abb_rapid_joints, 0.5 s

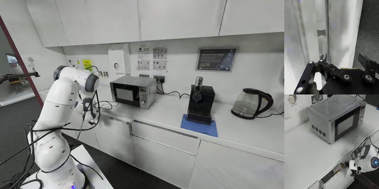R joints 6 32 41 -130 -110 150 32, 388 427 -102, 51 19 -84, -80 -24 -55, 87. Camera 43 -552 594, 66 63 -41, 68 -74 -4
MoveAbsJ [6.4,32.4,40.7,-129.7,-109.8,149.9,32.5], vmax, fine, tool0;
g_MoveTo 87.3;

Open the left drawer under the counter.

MoveAbsJ [8.6,24.1,46.1,-144.8,-113.5,143.8,48.0], vmax, fine, tool0;
g_MoveTo 87.2;
